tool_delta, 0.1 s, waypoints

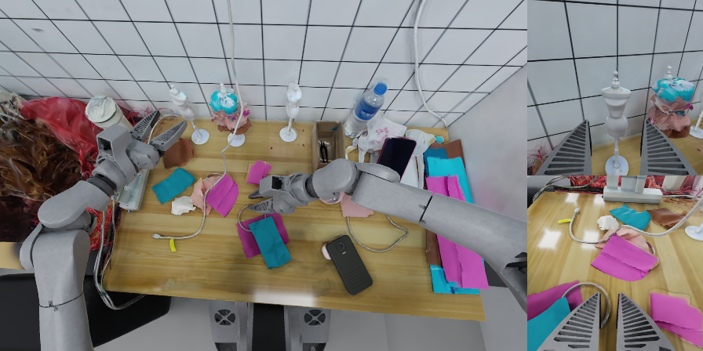R -55 750 185, -65 76 3, 4 0 100, 25. L -278 582 381, 35 34 87, 93 0 -37, 79. Base. Camera 788, -3 94 34, 100 3 0

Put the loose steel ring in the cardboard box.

R493500508500499500499 L501500500501500501501 B500500500
